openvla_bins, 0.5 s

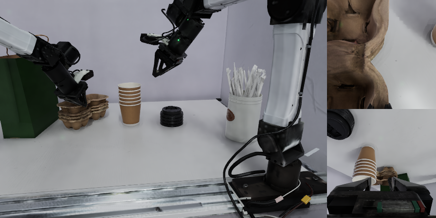R -15 -118 734, -55 69 47, -39 28 -88, 36. L -294 -21 839, 24 58 77, 92 13 -38, 9. Camera 339, 0 -95 -31

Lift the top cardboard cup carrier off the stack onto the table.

128 128 128 128 128 128 98 141 125 83 128 106 120 16
